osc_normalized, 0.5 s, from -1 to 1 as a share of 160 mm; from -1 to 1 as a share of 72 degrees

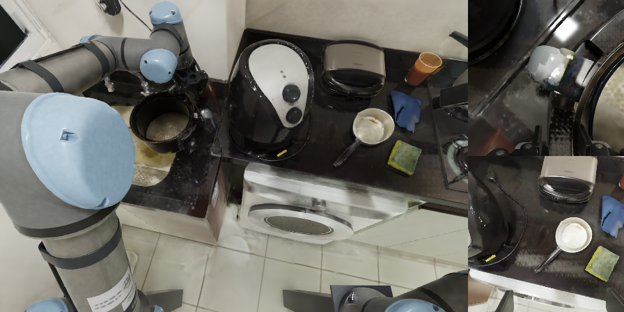R 372 -403 426, 47 1 -88, 2 -100 0, 88. L 660 139 91, -1 -8 -100, -53 85 -6, 38. Camera 89 -4 773, 45 0 -89, 0 -100 0

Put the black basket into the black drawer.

[0.000, 0.000, 0.000, 0.000, 0.000, 0.000, -1.00, -0.002, -0.002, -0.035, 0.000, -0.002, 0.000, 0.13]
